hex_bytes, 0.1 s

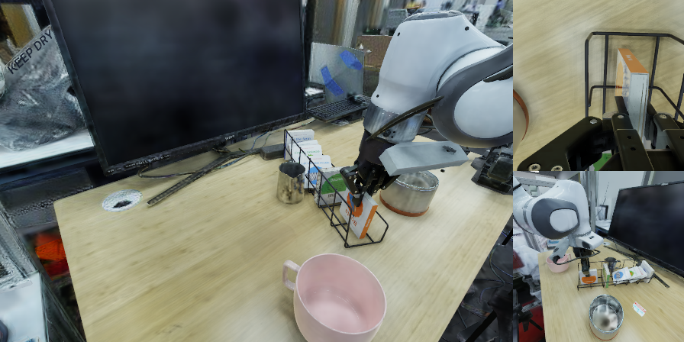R 232 343 444, -2 100 9, -97 0 -24, 17. Camera 428, 1 53 85, 100 -2 0

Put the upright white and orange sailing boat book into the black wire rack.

8057FE7D48008008008EB
